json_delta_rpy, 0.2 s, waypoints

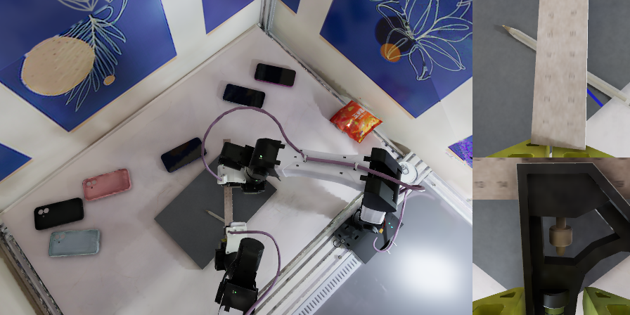R 320 -106 101, 6 9 -99, 77 -64 -1, 28. L 232 58 78, 56 -19 -81, -58 -78 -22, 0. Camera 195 58 999, 22 -20 -96, -66 -75 0

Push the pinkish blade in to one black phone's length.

{"right": {"position": {"x": 10.6, "y": -8.2, "z": -1.4}, "rotation": {"roll": 0.1, "pitch": -0.7, "yaw": -4.8}, "grip": 0.00}, "left": {"position": {"x": -10.5, "y": 13.1, "z": -7.8}, "rotation": {"roll": 0.0, "pitch": -0.8, "yaw": 6.4}}}
